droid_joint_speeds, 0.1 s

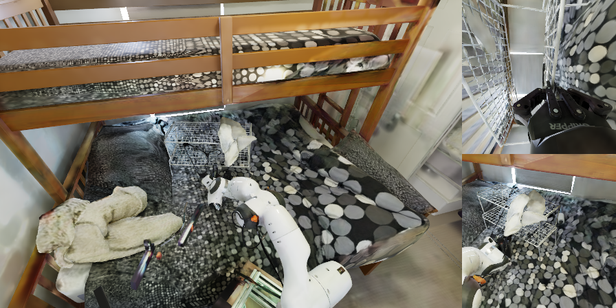R joints 64 66 3 -65 -143 131 59, 806 -452 151, 62 -79 -2, -1 2 -100, 9. Camera 73 351 1192, 45 -60 -66, -81 -59 -2

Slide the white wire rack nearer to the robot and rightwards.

[0.03, -0.16, 0.01, -0.30, -0.01, -0.13, 0.07, 1.00]
